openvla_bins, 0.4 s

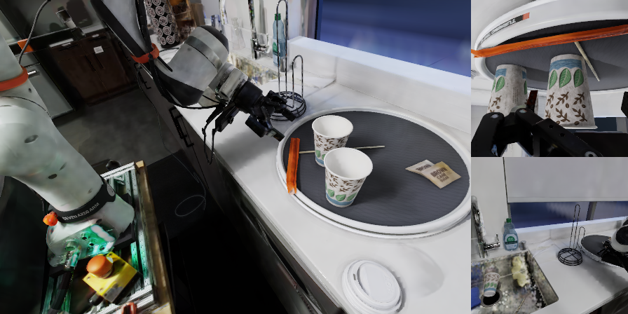R 144 -75 613, 80 60 1, 48 -65 59, 84. Camera 676, -16 -72 -67

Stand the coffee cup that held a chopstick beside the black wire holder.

150 143 128 127 128 128 254
